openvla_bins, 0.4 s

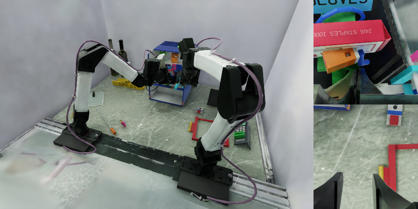R 158 -94 831, 22 16 96, 94 22 -25, 27. L 81 -156 1002, 58 -34 74, 79 2 -61, 0. Camera 627, 0 -82 -58

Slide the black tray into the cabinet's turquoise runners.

128 128 128 128 128 128 76 132 123 135 128 128 129 0
